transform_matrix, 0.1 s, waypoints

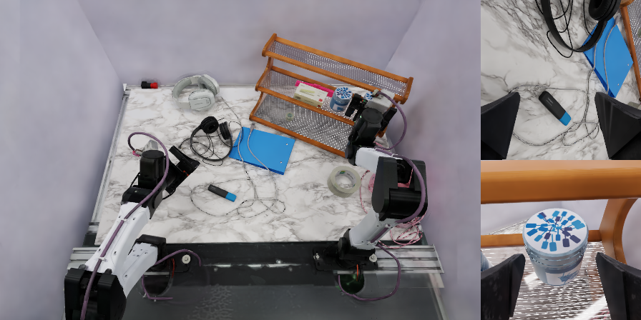R 479 -426 194, 87 -50 -1, -50 -87 1, 82. L 268 216 123, 77 -23 -60, 32 -68 66, 89. Camera -167 45 956, 49 -1 -87, -1 -100 1
right matrix: 0.017 -0.500 0.866 0.479 0.001 -0.866 -0.501 -0.426 1.000 0.010 -0.014 0.194; gripper: 0.082
left matrix: 0.558 0.316 0.767 0.268 0.696 -0.681 -0.226 0.216 0.451 0.660 -0.600 0.123; gripper: 0.089

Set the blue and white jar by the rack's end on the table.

right matrix: -0.011 -0.492 0.871 0.488 0.010 -0.871 -0.491 -0.429 1.000 0.003 0.015 0.198; gripper: 0.083
left matrix: 0.558 0.315 0.768 0.268 0.696 -0.681 -0.226 0.216 0.452 0.661 -0.600 0.123
